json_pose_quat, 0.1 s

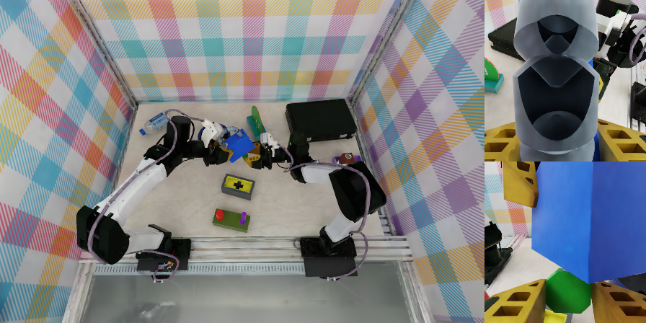R 285 -10 220, 3 100 -3, 100 -3 -3, 33. L 278 55 276, 26 -88 -40, -90 -37 22, 40. Camera -172 1 967, 50 1 -87, -1 -100 -1
{"right": {"position": [0.285, -0.010, 0.220], "rotation": [0.493, -0.522, -0.492, -0.492], "gripper": 0.033}, "left": {"position": [0.278, 0.055, 0.276], "rotation": [0.378, 0.728, -0.413, 0.395], "gripper": 0.040}}

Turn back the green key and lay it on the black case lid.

{"right": {"position": [0.286, -0.013, 0.227], "rotation": [0.452, -0.529, -0.478, -0.536], "gripper": 0.000}, "left": {"position": [0.274, 0.052, 0.284], "rotation": [0.350, 0.784, -0.306, 0.411], "gripper": 0.000}}
